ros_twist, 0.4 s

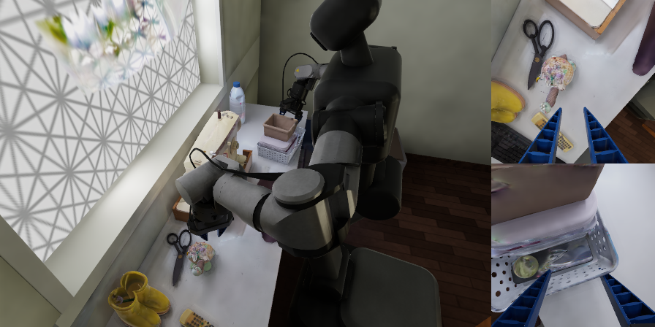R 297 -456 54, 16 41 -90, 94 -35 0, 71. L 269 386 186, 12 -12 -99, -71 -71 0, 31. Camera -15 796 901, 30 -69 -66, -92 -40 0

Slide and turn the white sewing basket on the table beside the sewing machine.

right_twist: {linear: {x: 0.014, y: 0.024, z: 0.004}, angular: {x: -0.01, y: 0.01, z: 0.31}}
right_gripper: {position: 0.070}
left_twist: {linear: {x: 0.000, y: 0.000, z: 0.000}, angular: {x: 0.00, y: 0.00, z: 0.00}}
left_gripper: {position: 0.031}
